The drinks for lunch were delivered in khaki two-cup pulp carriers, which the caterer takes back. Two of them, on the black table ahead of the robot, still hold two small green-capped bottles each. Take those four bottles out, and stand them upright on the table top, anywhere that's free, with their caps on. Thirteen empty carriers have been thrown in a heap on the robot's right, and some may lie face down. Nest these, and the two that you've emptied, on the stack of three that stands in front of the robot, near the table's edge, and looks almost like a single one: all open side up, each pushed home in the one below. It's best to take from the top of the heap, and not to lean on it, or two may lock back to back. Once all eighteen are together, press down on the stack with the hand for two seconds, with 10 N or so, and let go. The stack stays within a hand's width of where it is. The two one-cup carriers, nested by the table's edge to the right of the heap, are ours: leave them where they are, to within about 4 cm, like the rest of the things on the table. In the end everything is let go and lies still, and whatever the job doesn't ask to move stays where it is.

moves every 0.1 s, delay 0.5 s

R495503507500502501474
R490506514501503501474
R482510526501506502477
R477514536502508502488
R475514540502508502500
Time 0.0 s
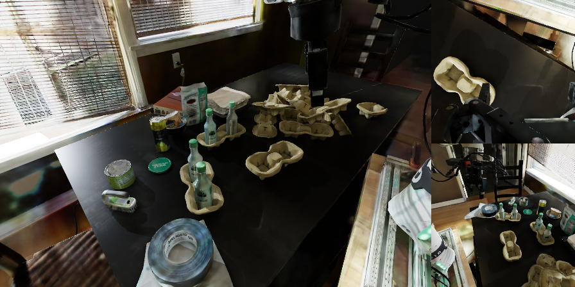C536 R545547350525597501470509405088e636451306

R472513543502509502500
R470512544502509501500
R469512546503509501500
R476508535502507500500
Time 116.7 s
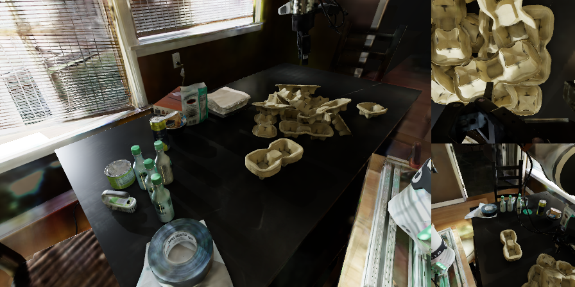C536 R581562466518598497484501401080e594455357

R500501520499498498500
R500502520500498498500
R499502518
R497503515
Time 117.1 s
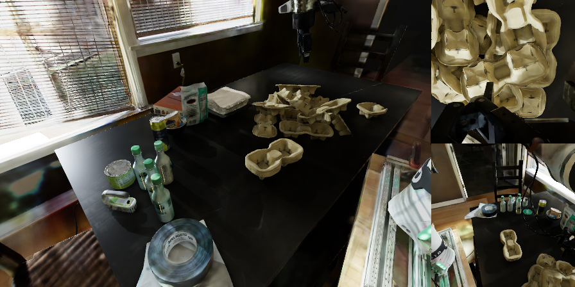C536 R582561469519598498486500401080e594456359

R496504513
R496504511
R496505511
R496504510
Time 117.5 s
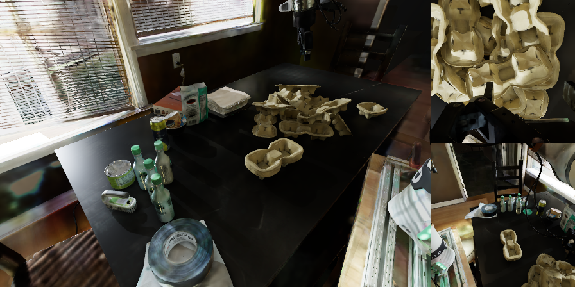C536 R584560472520598498488501401080e593457361

R497503508
R498501504
hold
R499498499
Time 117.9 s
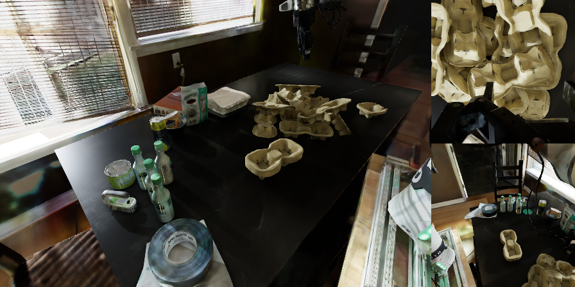C536 R583560473520598498488501401080e593458362

R500498498
R500498498
R501499497
R500499497
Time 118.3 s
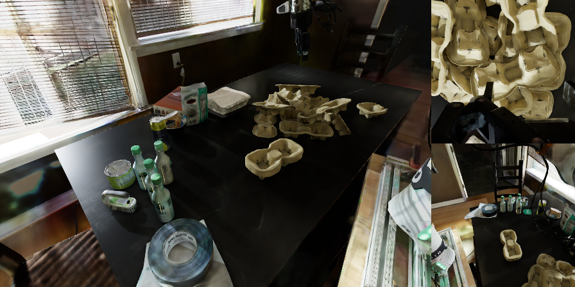C536 R583562475521598498489500401080e591460364

R500499497
R500499497
R500499497
R500499497
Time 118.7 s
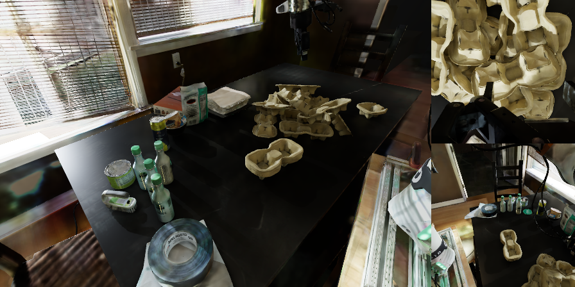C536 R583561475521598498488501401080e591460364

R500499497
R500500497
R500500497
R500501498
R500501498
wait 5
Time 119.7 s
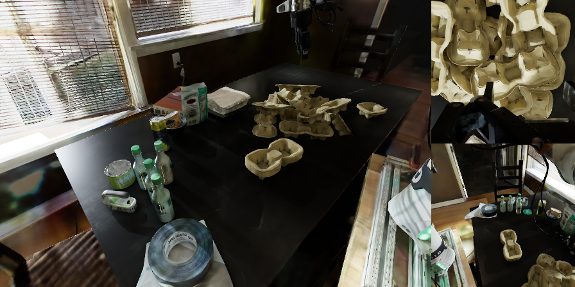C536 R583561475521598498488500401080e591460364

R497510506500497497500
R494520511501494494500
R491533517501491490500
R491544524502488486500
R491548528502488483500
R491549533502487482500
R491547536503488482500
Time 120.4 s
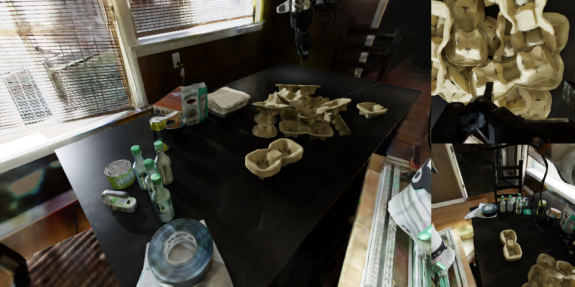C536 R582562474521598497490500401080e590460364

R491545538503488482500
R492545539503488481500
R492546539503488479500
R493540536503490482500
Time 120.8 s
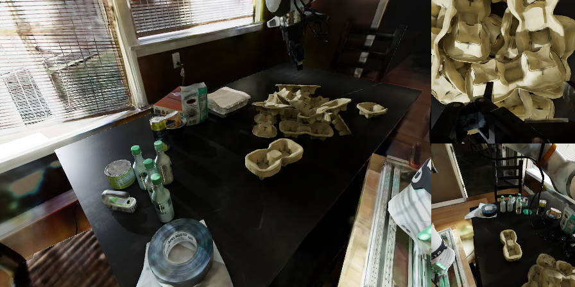C536 R578574476532595500501500400080e584466368

R500542533503493486500
R507543531503496490500
R516539528503498493500
R521536526504499495500
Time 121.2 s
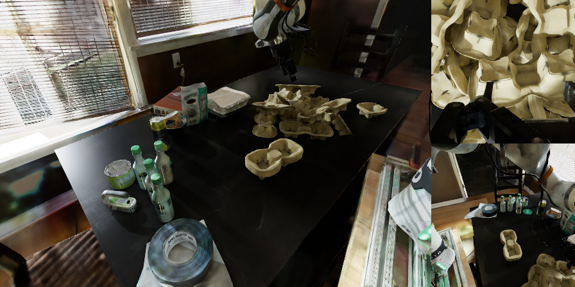C536 R576585481544590504513498401080e577474374

R522531523504499496500
R520526521504500497500
R513518518503500497500
R507511516503499497500
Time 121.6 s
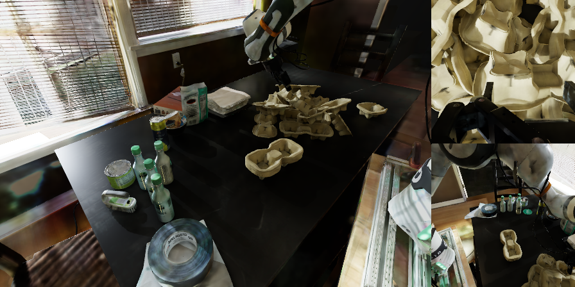C536 R575599486554584507520496402080e571485379

R503507515503499498500
R501505514503499498500
R501505514503499498460
R502506513503499498460
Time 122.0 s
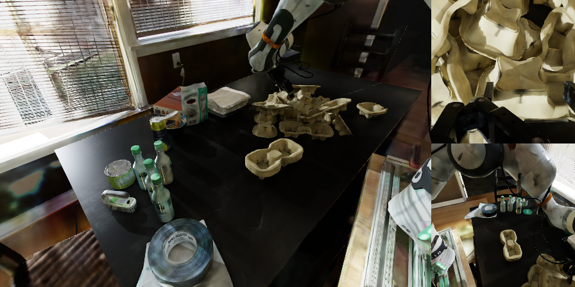C536 R581606488554584507520496402080e570490382

R502506512503500498460
R502506508502500498460
R501505505501500499460
R501504502501500500460
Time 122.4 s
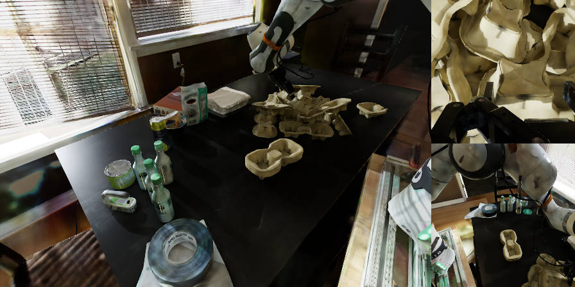C536 R581606489555583508520496402076e571491383

R501495499500501500460
R500487498
R500475497
R500465495
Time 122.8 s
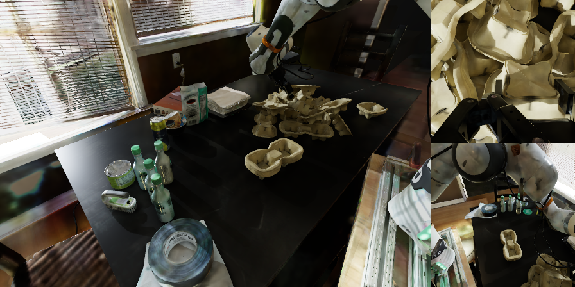C536 R581607492556582511521498402061e570493384

R500455493
R501449489
R502447487
R502449485497500500490
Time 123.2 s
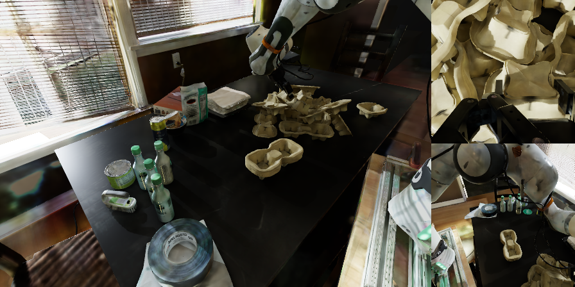C536 R581607493556582511521499402061e571493384

R502462484496499500490
R502475483496499499490
R503485482495499499490
R503491481495499499490
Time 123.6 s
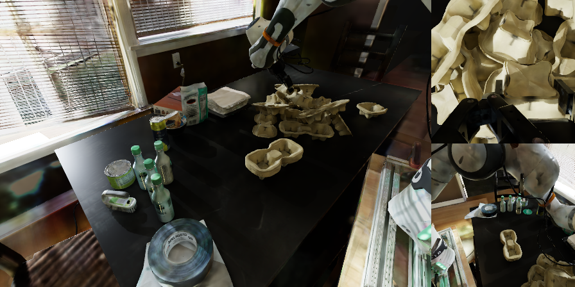C536 R581597495556582513520502402061e572490383

R503492481495499499490
R502491482496499499490
R502491484497499499490
R501492488
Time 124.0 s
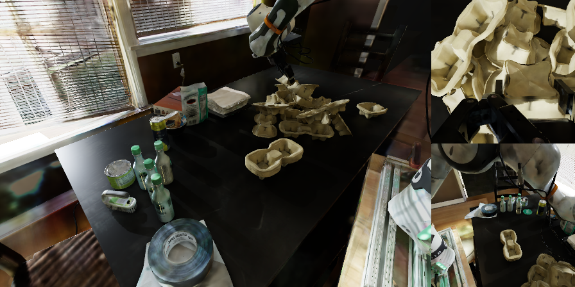C536 R581590496555582513519503402061e573486382

R501494492
R502497496
R502500500
R501502502
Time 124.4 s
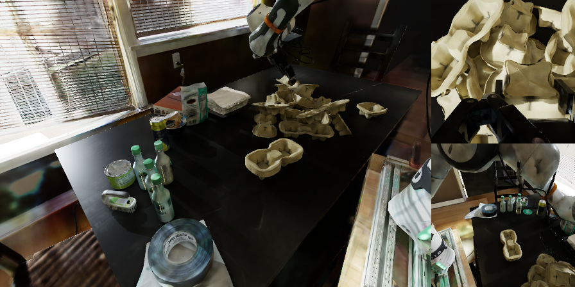C536 R581589493556582511520500402061e573484380

R500502503
R499502504
R499502504
R499502504
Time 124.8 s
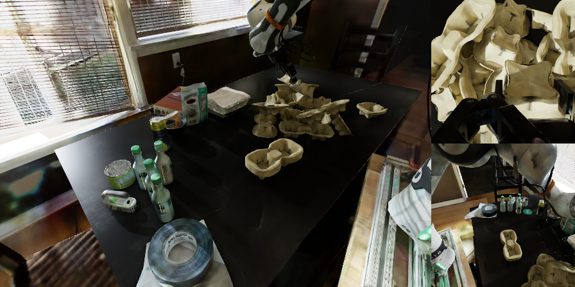C536 R581587490556582510520498402061e573482379

R499502504
R499502504
R498502504
R498502504
R498502504
R498502504
R498501504
R499501503
R500500502
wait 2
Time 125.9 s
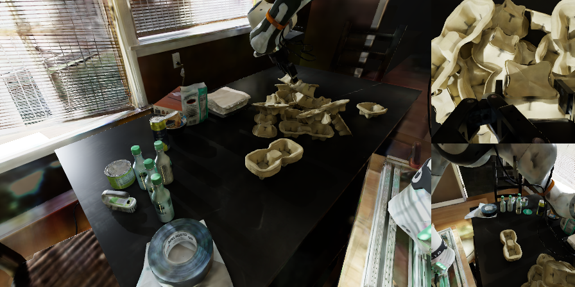C536 R582587490556582510520498402061e573482379

hold
hold
R492500495500501504490
R483499489501502507490
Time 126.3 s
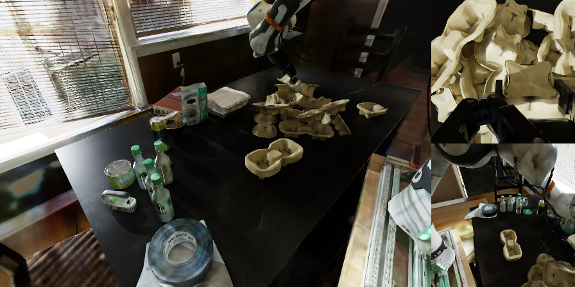C536 R581588491557582511521498402061e573483379

R470499481501503511490
R460498471501504514490
R455496463501504516490
R467495466500503513490
R468495463499504514490
R466497461499505517490
R461498458500505519490
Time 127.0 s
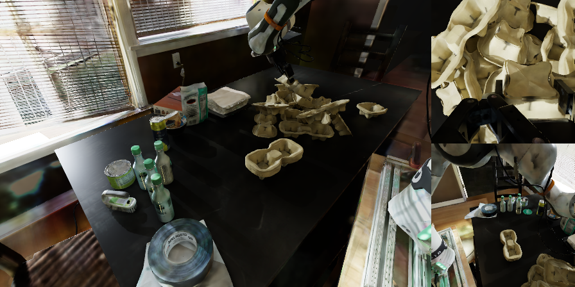C536 R575588491552584513520502402061e573481378

R471498464499504515490
R469497461499504515490
R466497460499505516490
R460498457499505518490
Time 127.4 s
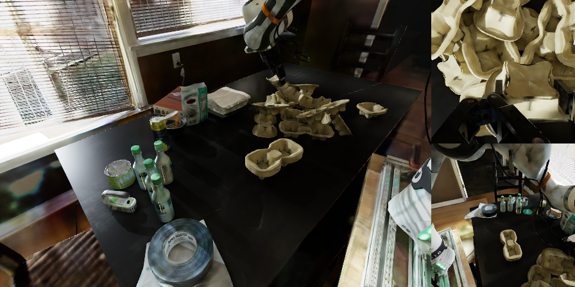C536 R565587485542590513517506402061e574477375

R468497461499505515490
R467497461499505516490
R465498460499505517490
R461499458498505519490
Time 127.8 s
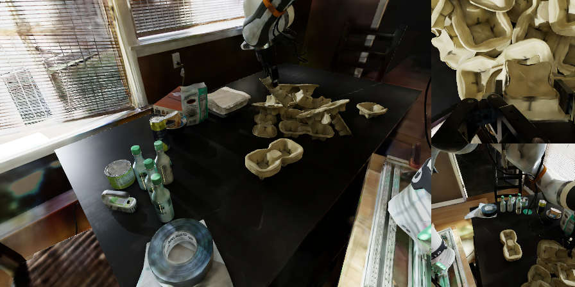C536 R555588479530594513513510401060e576472371

R471498463498504515490
R471500463498505516490
R470503463498506518490
R470504463498506519490
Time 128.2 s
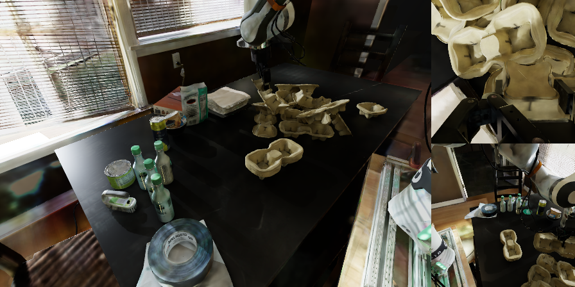C536 R545588474519597514509512401060e577469368

R470510462497505518490
R470514463497503517490
R469517463497503516490
R479513471498502511490
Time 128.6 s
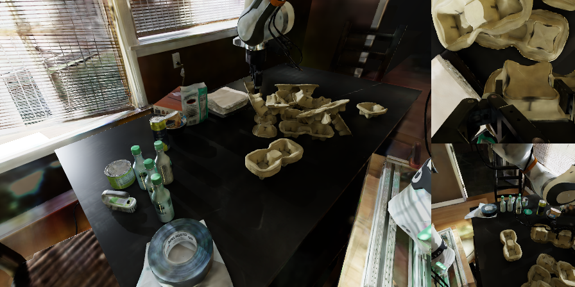C536 R533589466503599513502513401060e578466366

R482519474498502512490
R483526477498502514490
R481535477498503516490
R488531482498502511490
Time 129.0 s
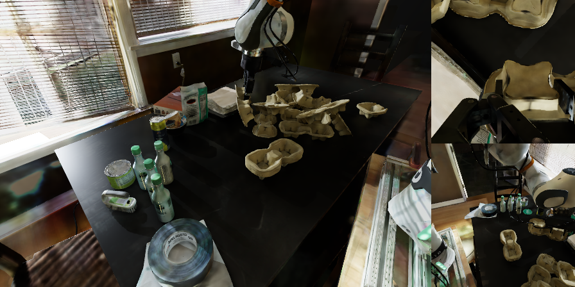C536 R523593459488599512496512401060e579466366

R490535484498502509490
R488536485499501509490
R490528487499501507490
R495530490499500504490
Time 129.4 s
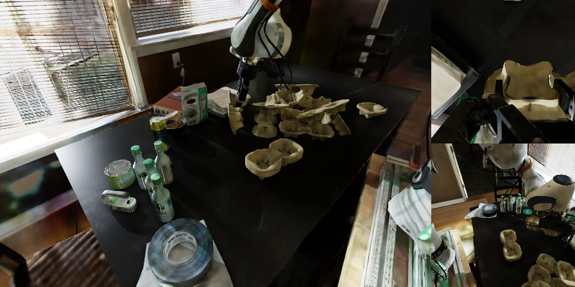C536 R514599452473596511491509401060e580467368

R499531493
R498528496
R498526497
R498518498500500502528
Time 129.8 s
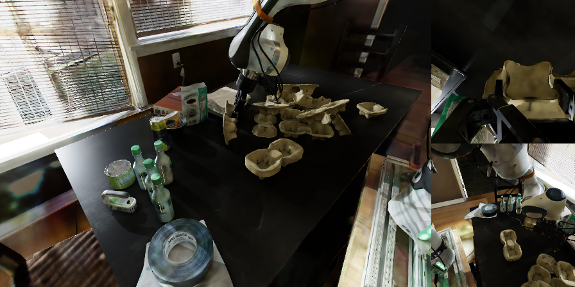C536 R511610449465593510488506401060e581472374

R498510498500500502528
R498504498500499502528
R498501497500499501520
R503488495500499501510
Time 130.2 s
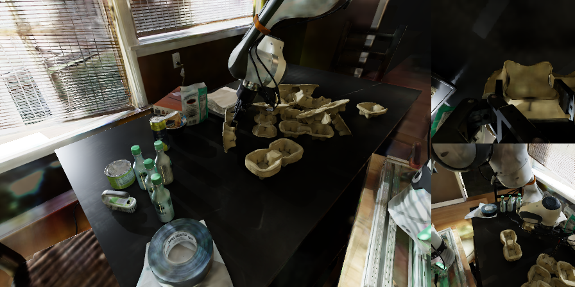C536 R511618448465593510487506401060e580477379

R508477493
R517459491
R525444488
R528441482
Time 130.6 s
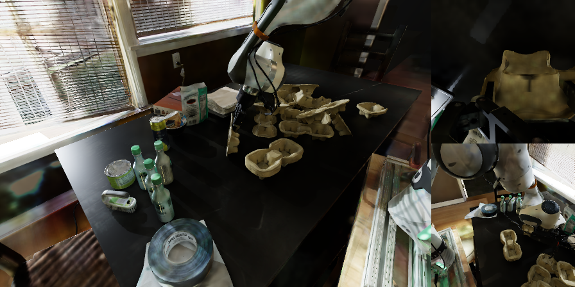C536 R511620448464593510487505401088e581479380

R529444478
R524461477497499498500
R518478478497499498500
R514491479497500498500
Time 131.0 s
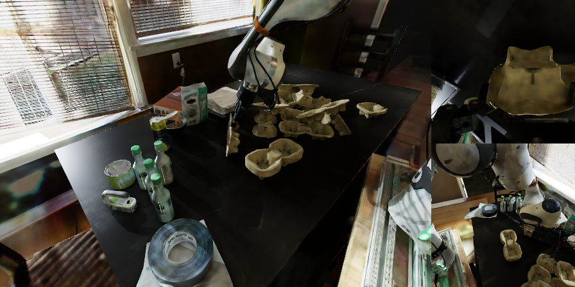C536 R511615450462592512487507401088e582476379

R511498482497500498500
R510500484497500498500
R509499486497500499500
R507497489
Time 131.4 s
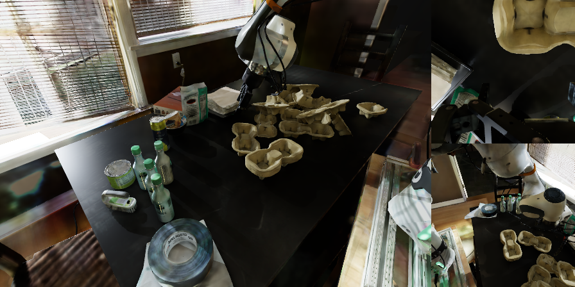C536 R516600450462591512488508401088e587467372

R505495493
R504495496
R502497499
hold
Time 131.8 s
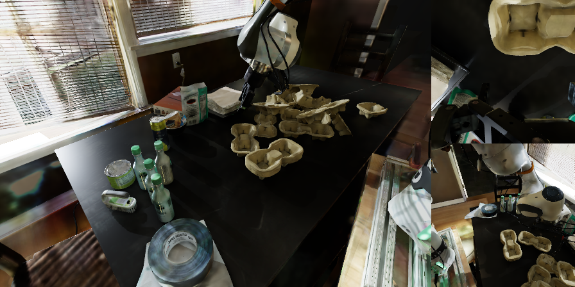C536 R517600447462592511488507401088e588465370

R500502501
R499503501
R499503501
R498502502
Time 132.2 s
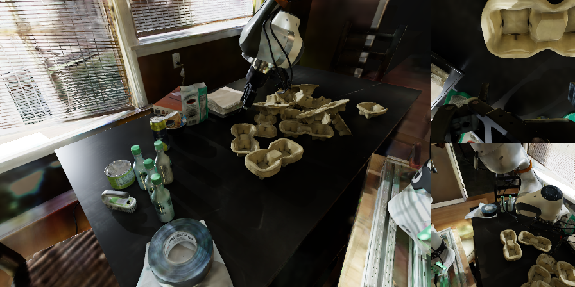C536 R519599445463592510488506401088e588463368

R498502502
R498502502
R498502502
R498502502
R498502502
R498502502
R498501502
R498501503
R498500503
R498500503
R499500502
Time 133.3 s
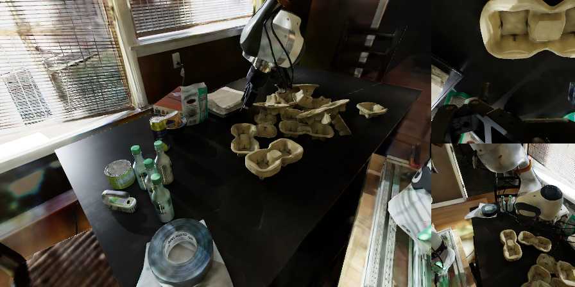C536 R519599445463592509488505401088e589463368

hold
hold
hold
hold
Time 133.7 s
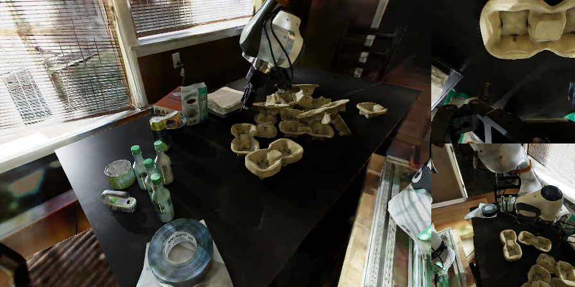C536 R519599445463592509488505401088e588463368

R502510494499500494489
R503520488498499488489
R504533481496497481492
R503540476494497477500
R502531483495498482500
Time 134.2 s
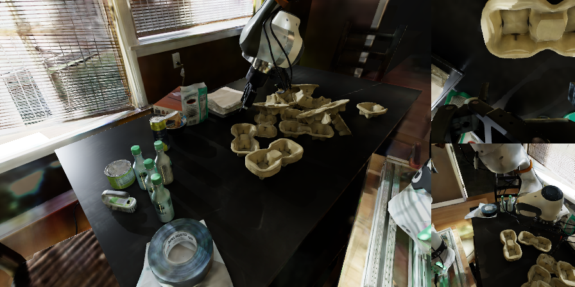C536 R518600445463592510488505401088e587464368

R503529487496498480500
R506530490495497478500
R507536492496498482500
R504542494498499488500
